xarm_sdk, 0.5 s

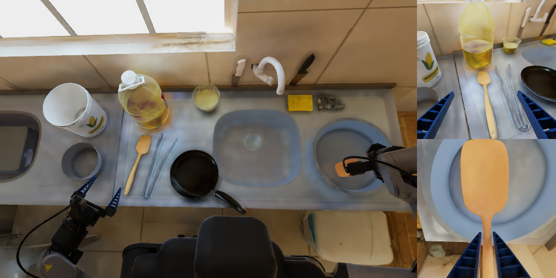R 342 -542 139, 18 -25 -95, 96 26 11, 18. L 244 418 166, 89 -36 -26, -37 -93 0, 101. Camera 150 -15 1054, 29 7 -95, 2 -100 -7
right.set_servo_cartesian([342.3, -542.1, 138.6, 173.3, 16.4, 103.4])
right.set_gripper_position(154)
left.set_servo_cartesian([243.7, 417.5, 165.9, -179.6, -74.6, -22.3])
left.set_gripper_position(850)

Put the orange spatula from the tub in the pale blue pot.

right.set_servo_cartesian([341.2, -542.2, 105.1, 173.0, 15.9, 103.8])
right.set_gripper_position(0)
